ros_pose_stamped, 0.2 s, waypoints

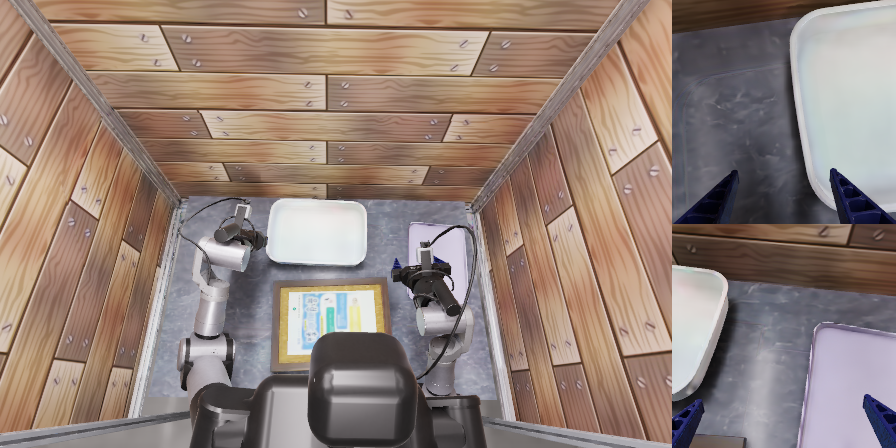R 439 -233 226, 81 9 -58, 14 -99 3, 103. L 528 273 180, 59 -8 -81, -13 -99 0, 61. Camera 62 21 1270, 42 -1 -91, 1 -100 2
right_pose: {position: {x: 0.4392, y: -0.2325, z: 0.2258}, orientation: {x: -0.887, y: -0.068, z: -0.456, w: 0.018}}
right_gripper: {position: 0.1034}
left_pose: {position: {x: 0.5283, y: 0.2728, z: 0.1803}, orientation: {x: 0.948, y: -0.059, z: 0.311, w: 0.022}}
left_gripper: {position: 0.0607}

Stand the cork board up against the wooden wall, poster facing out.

left_pose: {position: {x: 0.5494, y: 0.2590, z: 0.1615}, orientation: {x: 0.962, y: -0.044, z: 0.270, w: 0.012}}
left_gripper: {position: 0.0597}
